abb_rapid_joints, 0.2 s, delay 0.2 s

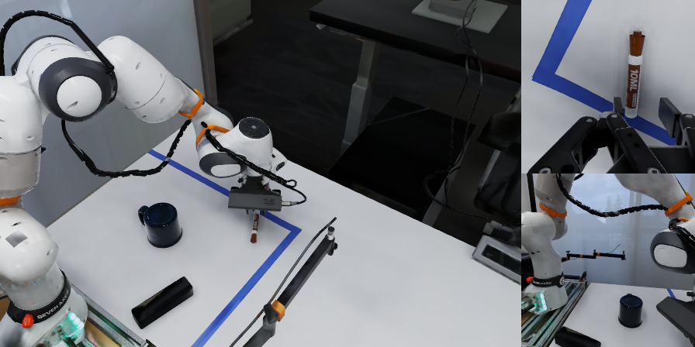R joints -3 25 -19 -125 29 151 -75, 533 -209 82, 12 8 -99, -50 87 1, 43. Camera -149 -704 1045, 59 41 -70, 57 -82 0
MoveAbsJ [-3.2,24.9,-18.6,-125.4,29.1,151.1,-75.4], vmax, fine, tool0;
g_MoveTo 42.7;

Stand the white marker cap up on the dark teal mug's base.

MoveAbsJ [-5.3,28.9,-15.6,-123.9,31.1,153.2,-77.4], vmax, fine, tool0;
g_MoveTo 42.6;
